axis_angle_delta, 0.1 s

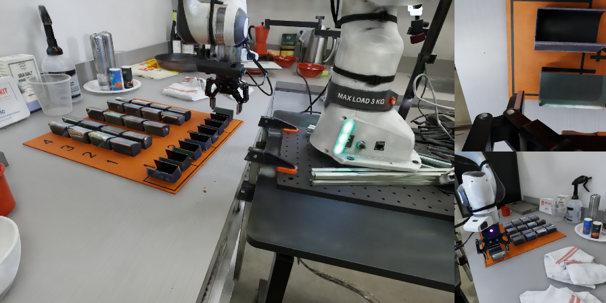R 345 -195 30, 0 1 -100, 100 -7 0, 88. Camera 94 594 350, 25 -83 -50, -95 -32 5

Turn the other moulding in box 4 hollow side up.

position: -0.3 0.4 0.3; rotation: -0.87 0.32 0.37 0.3; gripper: 8.8
